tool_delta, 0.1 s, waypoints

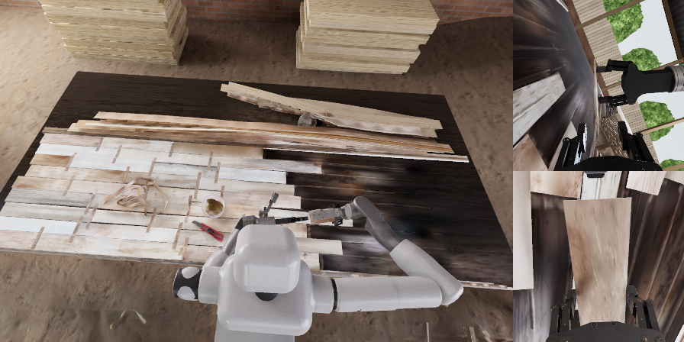R 384 1127 441, -5 95 30, -13 -31 94, 62. L 249 1135 424, 99 0 13, 4 -95 -31, 41. Camera 1256, 2 86 51, 100 -2 0

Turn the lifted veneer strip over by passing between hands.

R499502499499500500489 L501499500500501499499
